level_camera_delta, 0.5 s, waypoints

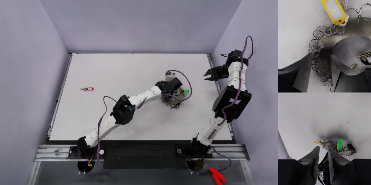R 419 800 581, -13 91 38, 22 40 -89, 20. L 174 936 545, 13 76 63, 98 0 -21, 38. Camera 964, 0 86 51, 100 0 0

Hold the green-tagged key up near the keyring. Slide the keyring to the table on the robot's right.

R500502494497500499501 L523507507503513498462
